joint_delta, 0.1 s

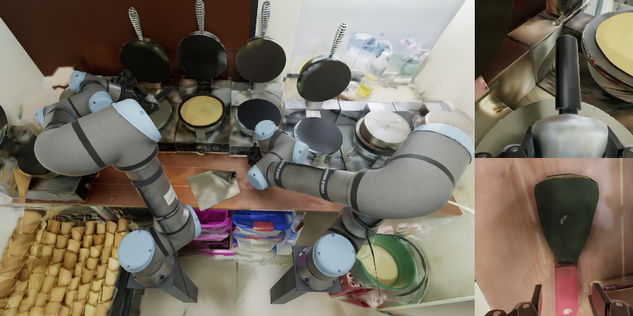R joints -43 -90 -129 -64 81 -32, 360 -179 62, -5 -27 -96, 98 -19 0, 52. L joints -52 -105 -100 -68 43 93, 642 382 223, 42 -60 -68, -82 -57 1, 65. Camera -200 3 1018, 57 0 -82, 2 -100 2

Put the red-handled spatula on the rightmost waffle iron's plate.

R495489492520502490499 L500498498504500500488
